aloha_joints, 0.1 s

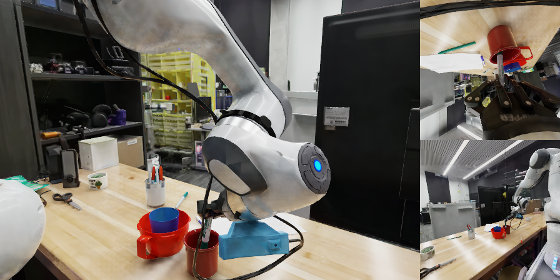R joints 26 -1 -61 -144 63 114 -128, 440 -81 140, 39 72 -58, -79 58 20, 17. Camera -38 -386 442, 82 53 -21, 54 -84 -1
[0.452, -0.010, -1.061, -2.514, 1.105, 1.984, -2.234, 0.20]

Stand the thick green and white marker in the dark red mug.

[0.451, 0.175, -1.046, -2.465, 1.195, 1.906, -2.308, 0.00]
